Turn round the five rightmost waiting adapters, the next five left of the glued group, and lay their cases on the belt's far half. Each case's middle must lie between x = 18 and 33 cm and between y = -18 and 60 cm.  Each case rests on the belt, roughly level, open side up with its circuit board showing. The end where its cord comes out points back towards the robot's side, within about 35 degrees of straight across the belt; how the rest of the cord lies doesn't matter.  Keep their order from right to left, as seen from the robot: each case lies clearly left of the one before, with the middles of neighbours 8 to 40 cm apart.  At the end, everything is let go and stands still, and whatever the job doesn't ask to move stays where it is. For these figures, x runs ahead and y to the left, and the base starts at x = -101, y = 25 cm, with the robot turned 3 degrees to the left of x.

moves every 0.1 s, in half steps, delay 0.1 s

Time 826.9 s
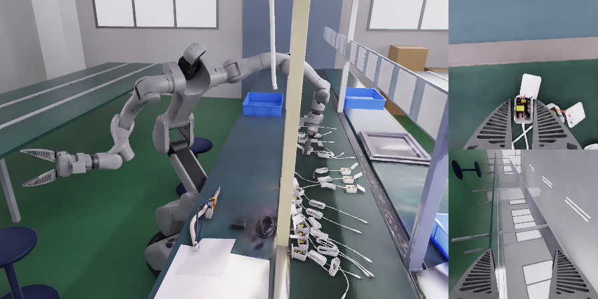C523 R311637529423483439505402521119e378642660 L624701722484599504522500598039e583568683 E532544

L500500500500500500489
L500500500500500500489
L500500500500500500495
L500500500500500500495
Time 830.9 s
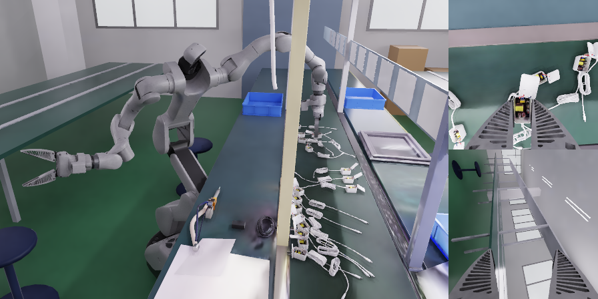C523 R311637529423483439505402521119e378642660 L636671718506600500522499597034e572536683 E532544

L470382430498506501500e440426447
L457360427e422416440
L446352430e408418438
L441356438501500497500e401426443
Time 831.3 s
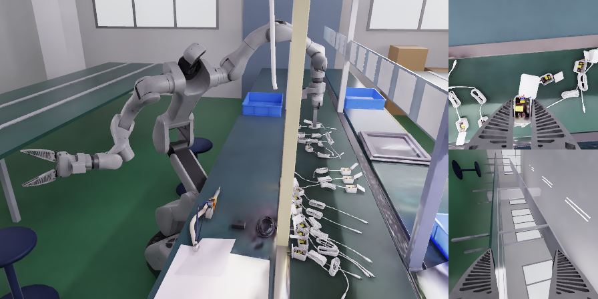C523 R311637529423483439505402521119e378642660 L627647705505600499524500597034e560524674 E532544

L441374449501496497500e405440452
L451402462e420458465
L468440477500498496500e445474478
L486474493e472488490
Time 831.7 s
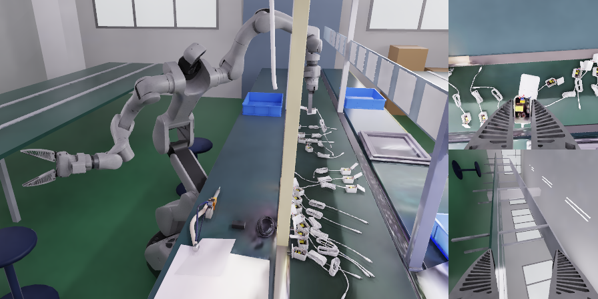C523 R311637529423483439505402521119e378642660 L617627697506600499522499598034e546515666 E532544

L497492499
hold
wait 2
L503498501502526499500
L503498501504550500500
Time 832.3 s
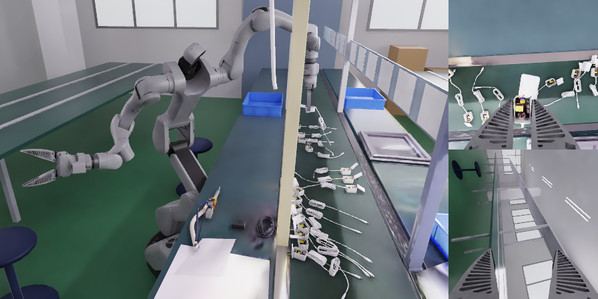C523 R311637529423483439505402521119e378642660 L617626698507600500528498596034e542512668 E532544

L499500494504582500500
L499500494504604498500e462454593
L501500487502612499500e465458605
L500500485500612500500
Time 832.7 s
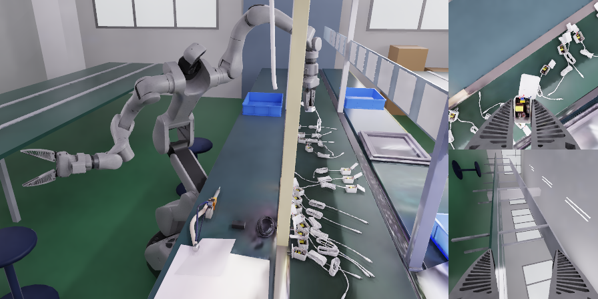C523 R311637529423483439505402521119e378642660 L617626699507600502582493557034e537506680 E532544

L497500484503612501500
L495500483503614501500
L495502485503614501500
L494502487503612503500
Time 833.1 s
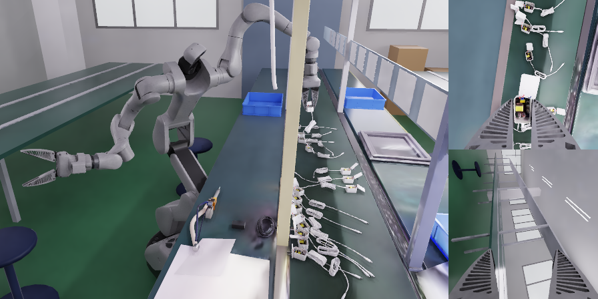C523 R311637529423483439505402521119e378642660 L617626698508600501595493470034e535503697 E532544

L496500486504612500500e517510540
L496500491504614500500e523512529
L494500492505614502500
L496500491505612502500
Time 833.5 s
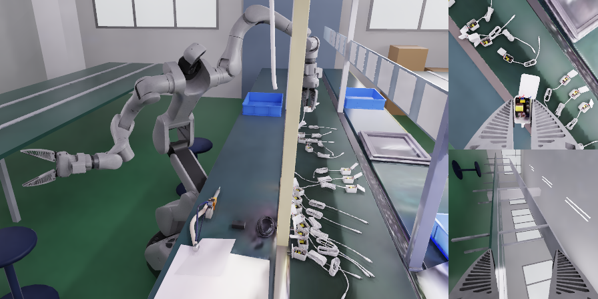C523 R311637529423483439505402521119e378642660 L617626698508600501553497415034e538506705 E532544

L497502488503592501500
L495502489501570502500e522526551
L498500490498538501500e513514525
L499500492498512501500
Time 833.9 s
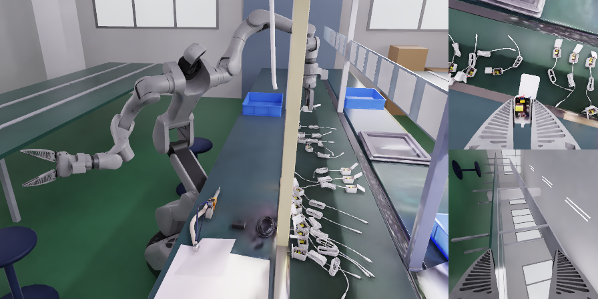C523 R311637529423483439505402521119e378642660 L616627697507600499505499400034e542509714 E532544

hold
hold
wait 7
L502502499e503502497
L511510495500498500500e512504486
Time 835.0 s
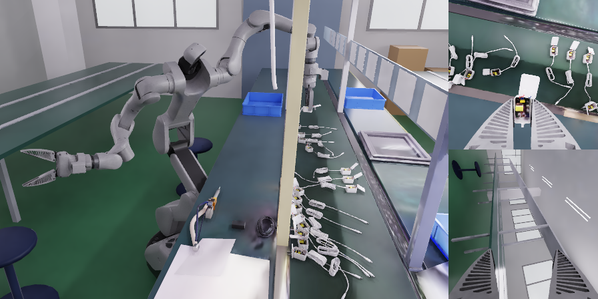C523 R311637529423483439505402521119e378642660 L616627696507600499504499400034e543510713 E532544

L526520489500494500500e524508470
L541532484500492500500e539512455
L552544480499490498500e549520442
L562556477499488498500e555528430
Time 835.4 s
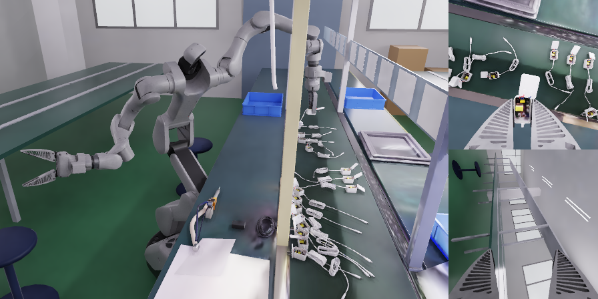C523 R311637529423483439505402521119e378642660 L624632694508600499508498400034e549513706 E532544

L571568478500488496500e562538423
L579580481502490495500e566550417
L585588485504492494500e568564416
L587598489505494491500e568576416
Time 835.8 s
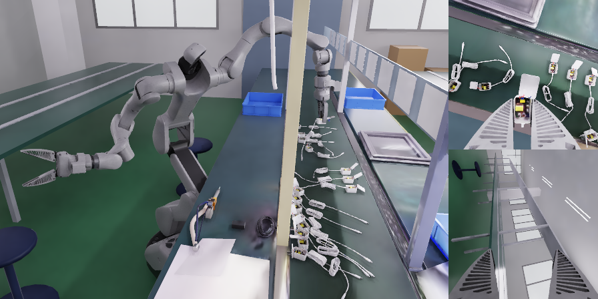C523 R311637529423483439505402521119e378642660 L640645689513599500514498401034e561522691 E532544

L585606494504496489500e564586420
L582610497504498489500e560598426
L576612500505502491500e555606435
L567614504505504491500e548610444
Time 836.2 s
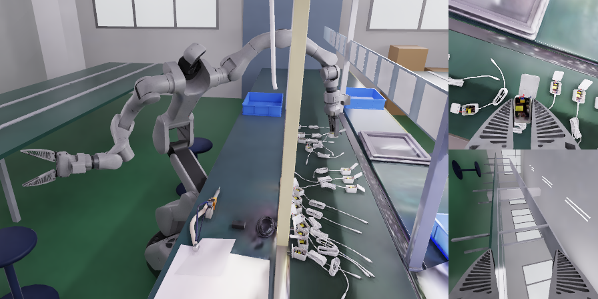C523 R311637529423483439505402521119e378642660 L657665686520598501515498401034e572539677 E532544

L556614508505506491500e539610455
L545608509504508494500e530606463
L536598508502508495500e524598474
L526586510502508495500e516586482
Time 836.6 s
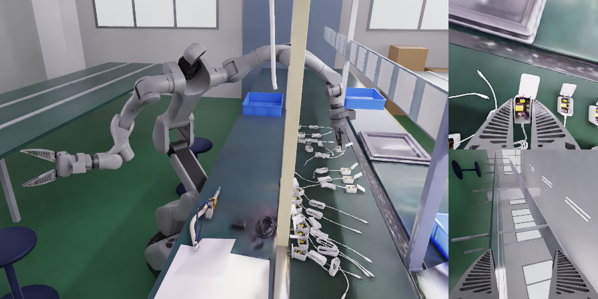C523 R311637529423483439505402521119e378642660 L667685686525597501509499400034e578558669 E532544

L517572508503508497500e510570487
L511552506501506497500e507554491
L508532503e503532497
L505514507e502514499
